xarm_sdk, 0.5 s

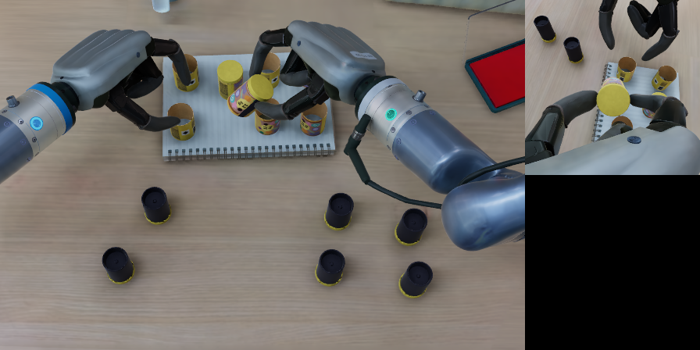R 427 1 122, -11 73 -67, 98 19 4, 30, tips 15 57 144, 12 122 144, 1 82 87, -17 76 79, -36 79 73. L 434 90 90, -15 -84 -53, 98 -20 4, 44, tips 12 46 144, 14 127 145, 21 79 98, 37 78 84, 54 84 80. Camera -8 2 879, 41 -1 -91, 0 -100 1
right.set_servo_cartesian([427.3, 0.8, 122.5, 176.4, -47.8, 103.7])
right.set_gripper_position(265)
right.move_thumb(15.2, 56.6, 144.1)
right.move_index(11.8, 121.8, 144.4)
right.move_middle(1.5, 82.1, 86.8)
right.move_ring(-17.3, 75.6, 79.1)
right.move_little(-35.6, 78.6, 72.7)
left.set_servo_cartesian([433.9, 90.3, 89.9, 175.5, 58.1, 74.9])
left.set_gripper_position(395)
left.move_thumb(12.1, 46.5, 143.9)
left.move_index(13.8, 126.6, 144.5)
left.move_middle(21.3, 78.9, 97.8)
left.move_ring(37.1, 77.8, 83.9)
left.move_little(53.8, 83.8, 80.5)

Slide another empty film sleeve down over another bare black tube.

right.set_servo_cartesian([435.7, 3.0, 114.9, 176.6, -28.2, 114.3])
right.set_gripper_position(233)
right.move_thumb(15.2, 56.5, 144.1)
left.set_servo_cartesian([437.6, 92.8, 75.1, 178.3, 37.7, 72.1])
left.set_gripper_position(460)
left.move_index(13.9, 125.8, 144.4)
